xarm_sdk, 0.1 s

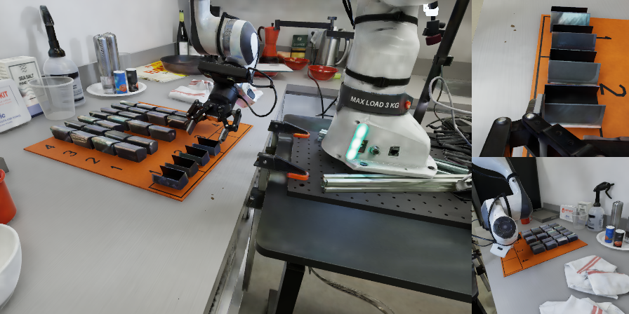R 358 15 40, 7 82 -56, 100 -6 4, 87. Camera 94 594 350, 25 -83 -50, -95 -32 5
arm.set_servo_cartesian([357.8, 15.1, 39.9, 176.2, -55.5, 89.9])
arm.set_gripper_position(841)

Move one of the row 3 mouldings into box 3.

arm.set_servo_cartesian([365.9, 18.3, 83.4, 175.0, -41.2, 89.5])
arm.set_gripper_position(850)
